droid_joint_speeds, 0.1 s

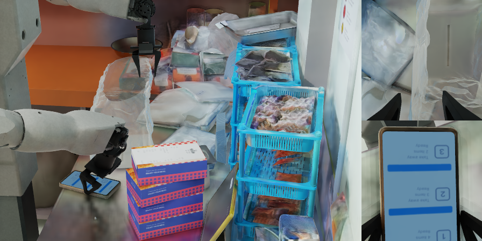R joints -13 -28 59 84 46 29 73, 297 -37 18, -37 19 -91, 33 94 6, 89. L joints 1 52 -23 -114 -24 38 76, 420 256 261, 5 -26 -96, -99 -14 -1, 47. Camera 685 -1462 938, -8 89 -44, 100 9 0

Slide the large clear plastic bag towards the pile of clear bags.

[-0.06, 0.10, 0.04, -0.13, -0.02, -0.05, 0.18, 0.02, 0.00, 0.00, 0.00, 0.00, 0.00, 0.00, 0.00, 0.46]
